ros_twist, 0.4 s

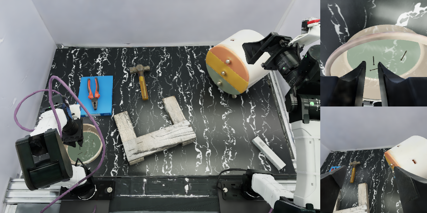R 329 -260 441, 97 25 -5, 21 -92 -34, 91. L 186 374 26, 13 3 -99, 15 -99 -1, 22. Camera -172 33 944, 50 0 -86, 1 -100 0

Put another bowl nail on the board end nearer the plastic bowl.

right_twist: {linear: {x: 0.000, y: 0.000, z: 0.000}, angular: {x: 0.00, y: 0.00, z: 0.00}}
right_gripper: {position: 0.091}
left_twist: {linear: {x: 0.000, y: 0.001, z: 0.000}, angular: {x: 0.01, y: 0.00, z: 0.00}}
left_gripper: {position: 0.022}
